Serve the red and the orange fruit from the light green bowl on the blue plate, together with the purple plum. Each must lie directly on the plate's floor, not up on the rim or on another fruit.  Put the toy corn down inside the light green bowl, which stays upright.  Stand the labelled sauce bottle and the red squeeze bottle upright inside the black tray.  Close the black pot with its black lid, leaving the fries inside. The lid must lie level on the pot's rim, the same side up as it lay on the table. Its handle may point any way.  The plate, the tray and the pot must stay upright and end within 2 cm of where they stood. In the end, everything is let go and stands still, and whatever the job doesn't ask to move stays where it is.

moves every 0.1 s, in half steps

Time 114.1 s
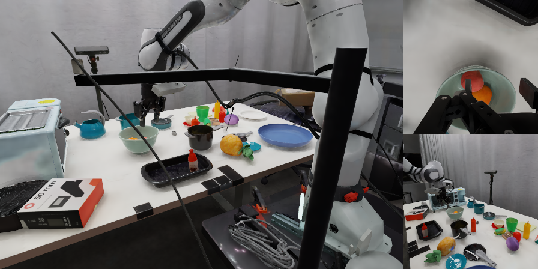C522 R448588485486599506441496420067e547474421

R431530566507484502500
R431530566509484501500
R431528564509484501500
R437528559508486499500
R451528550506488498500
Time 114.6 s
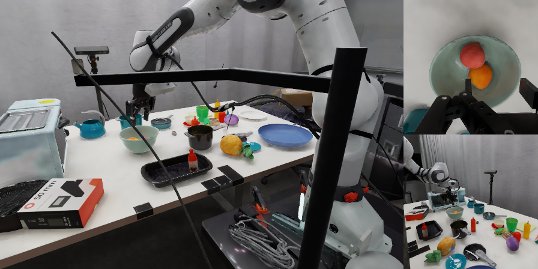C522 R437589493482598507448497415067e541481427

R458528545506490498500
R464526540506492498500
R469526536507492497500
R474526532507494497500
R477526529507494497500
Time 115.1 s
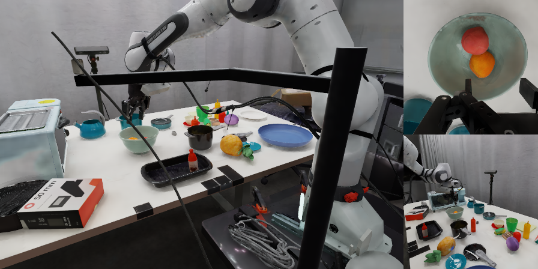C522 R432589498481598507452497412067e538486430

R479526528506494498500
R479526528506494498500
R481526527506494498500
R487526522506496498500
R492526518505498496500
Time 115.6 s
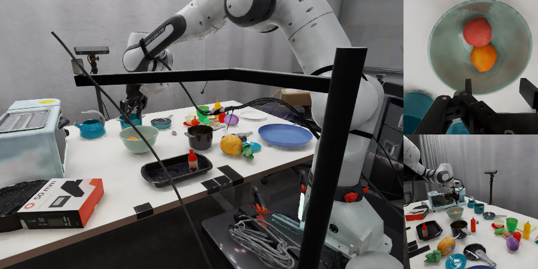C522 R429590500480598507454497411067e536489432

R495524515505498496500
R496522512505498496500
R496522512505498496500
R497522510
R497516508
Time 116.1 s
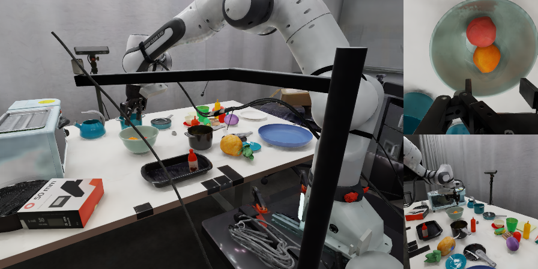C522 R429592501481598508456499410067e535490433

R498508505
R497500503
R498496501
R499496498
hold
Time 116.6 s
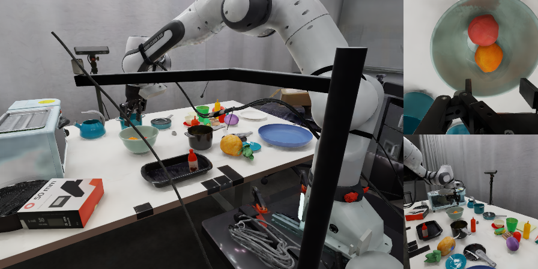C522 R428593502482598509455499411067e535492433

hold
hold
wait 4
R501512497500486500500
R501524497500470500500
R501536497500456500500
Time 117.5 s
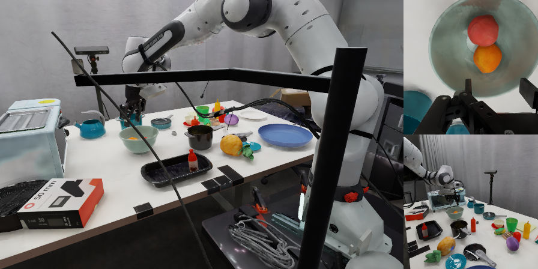C522 R428594501481598508461500408067e535492434

R500544500500450500500
R500548504501448502500
R496548506499446503500
R492554507500456504500
R488560509500466504500
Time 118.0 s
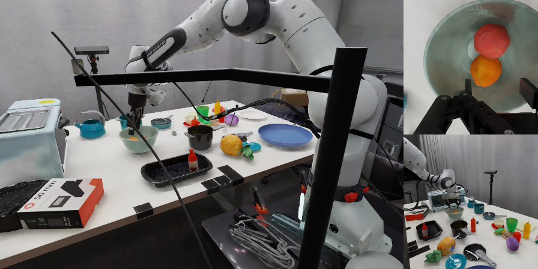C522 R430603500482598501489499401067e535496438

R487548511501478504500
R483546511502486506500
R483540511502492506500
R484538513502494506500
R485534512502496506500
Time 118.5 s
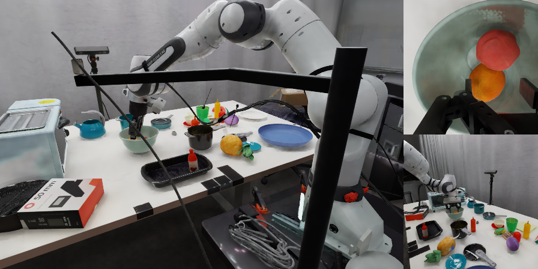C522 R430611500482598500495499400067e534500440

R485530512502496506500
R486522514502496506500
R486518514502496506500
R486518514502496506500
R488520513502496506500
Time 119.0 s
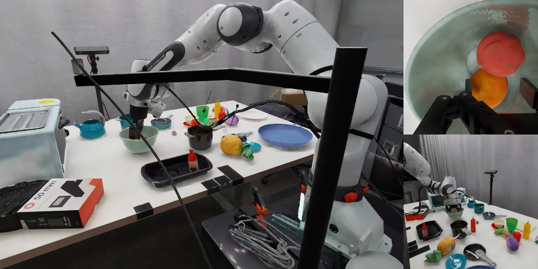C522 R429614500481598500495499400067e533502441

R488524513501496504500
R488520513501496504500
R489514515502496506500
R489510515502496506500
R488506513504496505500
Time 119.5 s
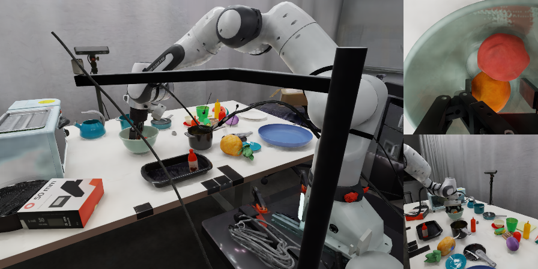C522 R429617500481598500495499400067e533503442

R488504513501496504500
R490504513501496504500
R492506512
R495506509
R496504506
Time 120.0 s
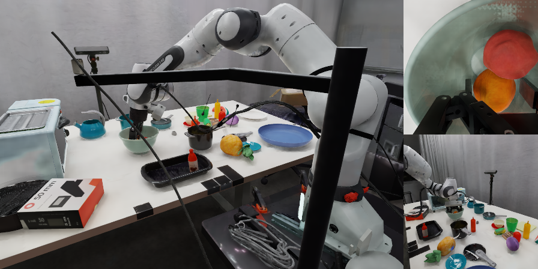C522 R428617501480598500497500400067e532505442

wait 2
R499496498
R500498496
R500498496
R502498495
R502498495
R502498495
R502498495
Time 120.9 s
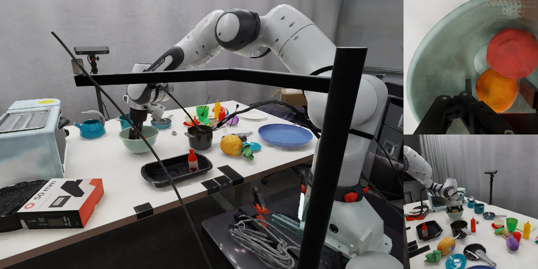C522 R428617502479598500497500400067e532505443

R502498495500500500460
R502498495500500500460
R502498495500500500460
R502498495500500500460
R503498497500500500460
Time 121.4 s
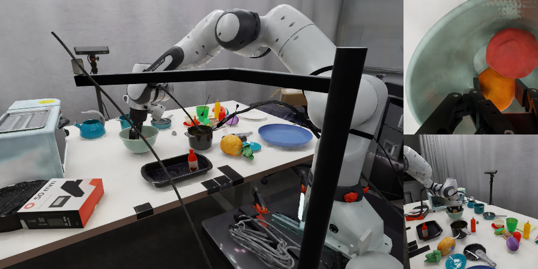C522 R428617502479598500496499400047e532505443

R503498497500500500460
R503498497500500500460
hold
hold
hold
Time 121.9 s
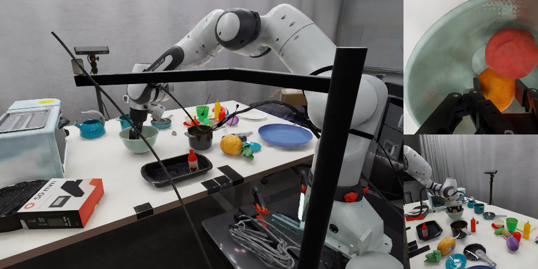C522 R428617501479598500496499400047e532505442

hold
R501474502
R500448500
R500404500
R506370498
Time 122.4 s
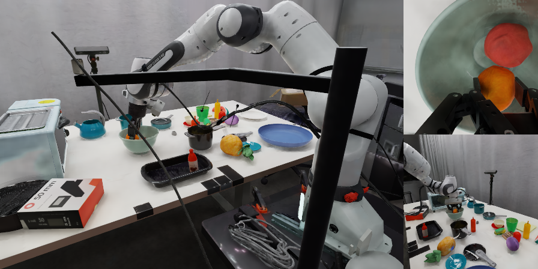C522 R426610502478597501496501400047e533501441

R510368494
R515380494
R515428494496500495490
R515470494496500495490
R514500497496500495490
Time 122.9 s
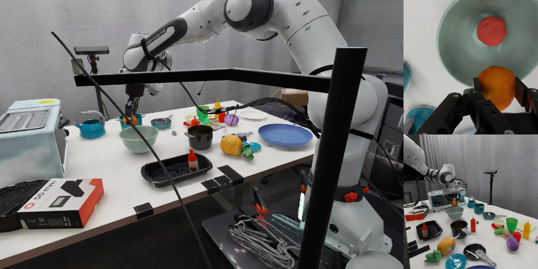C522 R427591501477597502497501400047e537493437

R512512497496500495490
R510510498
R507504502
R505502502
hold
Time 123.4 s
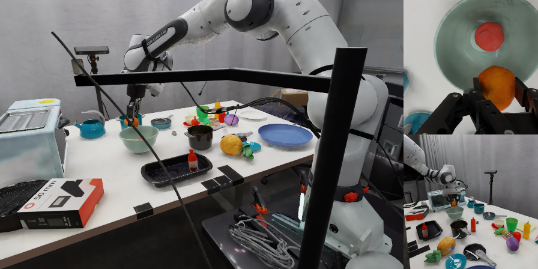C522 R428592501479598501497500400047e537493437

hold
R495500504
R495498504
R493500505
R495502504
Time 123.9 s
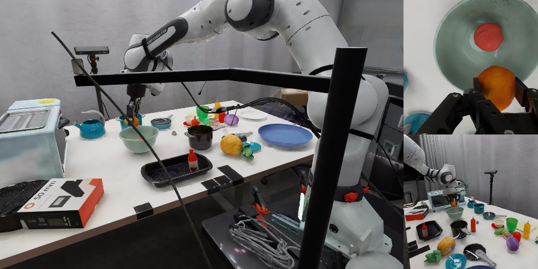C522 R428592501479598500497499400047e537493438

R495504504
R497504503
R499504503
hold
hold
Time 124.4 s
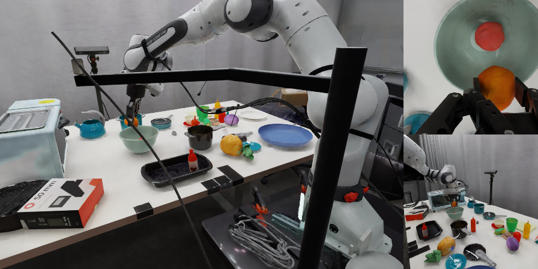C522 R428592501479598500497499400047e537494438

hold
hold
R526486505
R549474511
R579470516
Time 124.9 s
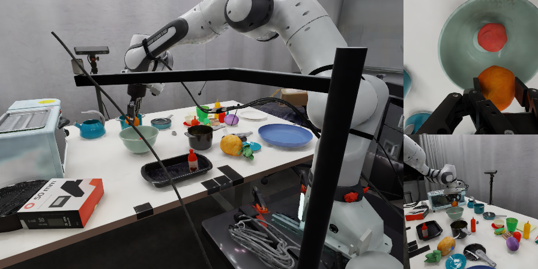C522 R430591503479598501496500400047e538493438

R603468515
R615470508
R593478495
R591484490
R590492488
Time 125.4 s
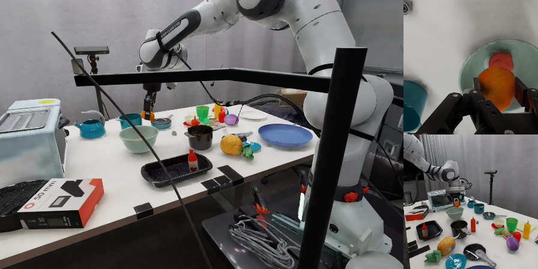C522 R445588508482598501497500400047e546486437

R598494493498500505490
R583494493498502507490
R586496494498502507490
R588496495500502506490
R597498496500502506490
